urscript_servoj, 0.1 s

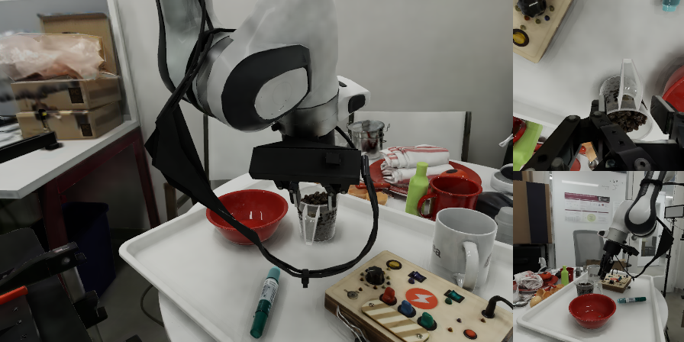R joints -31 36 22 -135 -10 184 -36, 561 -16 116, 29 18 -94, -53 85 0, 47. Camera 156 -364 403, 58 71 -39, 76 -65 -6
servoj([-0.5414, 0.6338, 0.3874, -2.3482, -0.1806, 3.2118, -0.6237])
rq_move(111)

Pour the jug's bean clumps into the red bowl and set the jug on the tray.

servoj([-0.4861, 0.6782, 0.3486, -2.3360, -0.1618, 3.2559, -0.6144])
